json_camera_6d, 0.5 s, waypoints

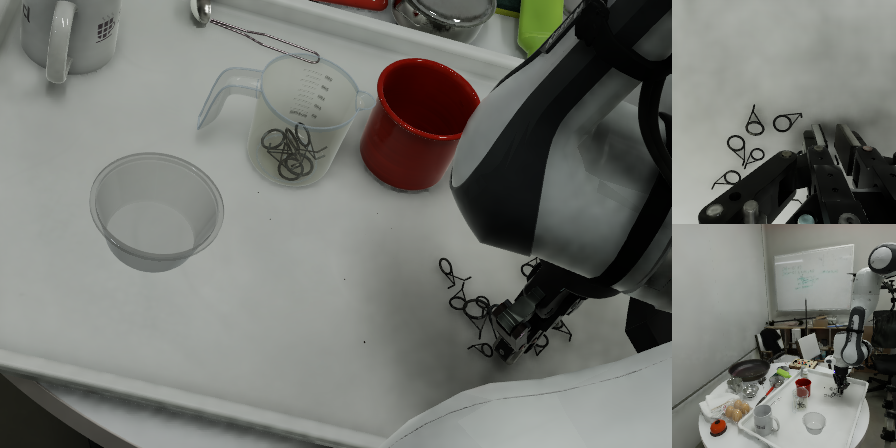R 141 91 869, -27 59 76, -72 40 -57, 15. Camera 705, 26 -59 -76
{"arm": {"position": [0.141, 0.091, 0.869], "rotation": [0.637, 0.702, -0.317, -0.721, 0.398, -0.568], "gripper": 0.015}}

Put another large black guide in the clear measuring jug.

{"arm": {"position": [0.140, 0.091, 0.871], "rotation": [0.632, 0.703, -0.326, -0.727, 0.392, -0.564], "gripper": 0.000}}
